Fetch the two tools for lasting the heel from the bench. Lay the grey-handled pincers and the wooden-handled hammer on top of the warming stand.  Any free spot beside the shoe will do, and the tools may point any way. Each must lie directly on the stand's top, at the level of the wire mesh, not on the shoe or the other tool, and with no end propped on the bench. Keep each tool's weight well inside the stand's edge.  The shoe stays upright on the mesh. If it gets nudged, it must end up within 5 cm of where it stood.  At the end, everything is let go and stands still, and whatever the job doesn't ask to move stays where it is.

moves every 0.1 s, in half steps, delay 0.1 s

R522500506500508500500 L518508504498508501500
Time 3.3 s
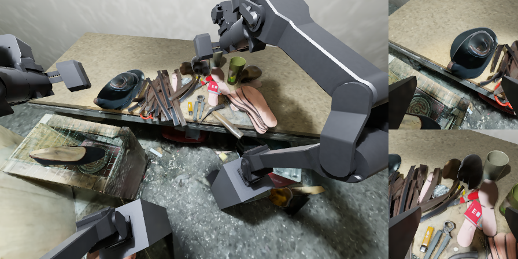C559 R517570369475564572594500533085 L409569326472562574594502534086

R544502512500514500500 L536514511496514501500
R579500521500526500500 L566526520494526502495
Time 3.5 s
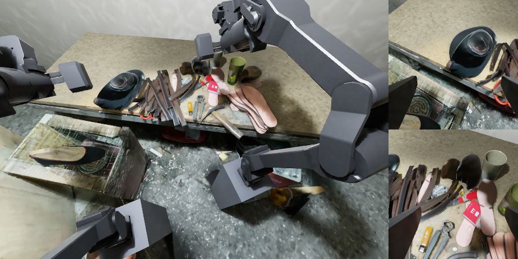C559 R519570369477564573595500530085 L410570327474562574595503532086

R599498525500532500500 L585532523492536503495
R614498521500536500500 L606544530489544506492
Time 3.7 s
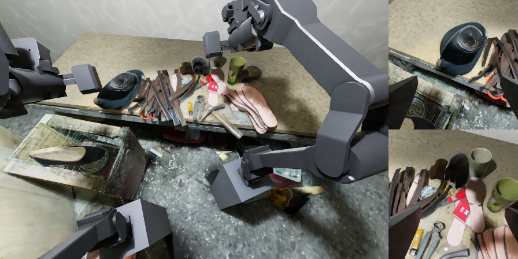C559 R528571372484564575598500521085 L417573329481564574597504522081

R618500513500538500500 L617546532489548506500
R619500505500538500500 L621548534488550504492
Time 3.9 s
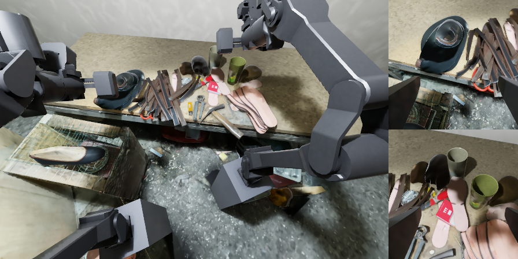C559 R539570374493565576600501508085 L428577332491566574600506506076

R620500499500538500500 L621550534486550505500
R610500492500534500500 L623548533488552507494
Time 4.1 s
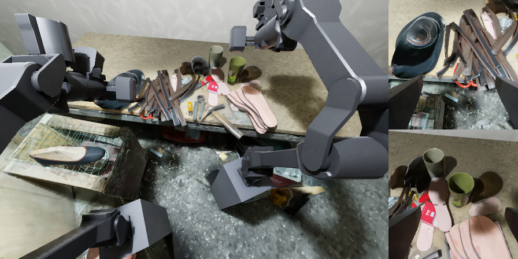C559 R551571374504565576600500495085 L440582336503570572599508488072

R603498487502534499500 L623548533489550506500
R574498489502524499500 L620548532488550504493
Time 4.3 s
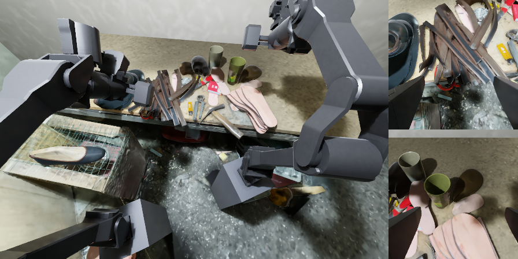C559 R562571373513565575598501483085 L452587339514573567595509470068

R553498490500516500500 L620548532488550504500
R524498495500508500500 L623546533488550504493
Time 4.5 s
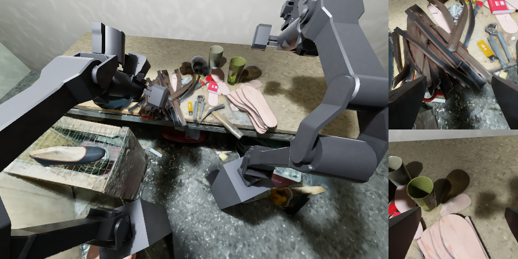C559 R569570372519564574597500475085 L464592343524576560588508454063

R506500498 L623546533488550504500
R497500500 L623544533489548506495
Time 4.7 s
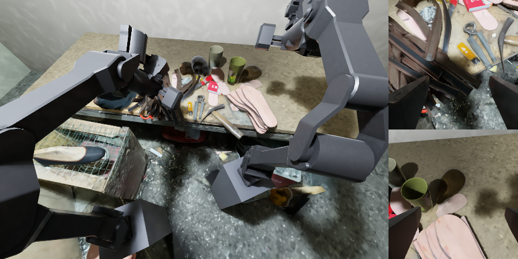C559 R571570372520564574596500473085 L477597346533579552579507439059

L621544531489546506500
L621542531489542506500
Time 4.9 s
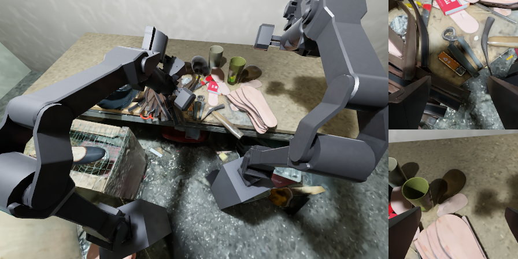C559 R571571372520564574596500473085 L489602350540581543568506427057

L621538531490542503500
L606532527492536503500
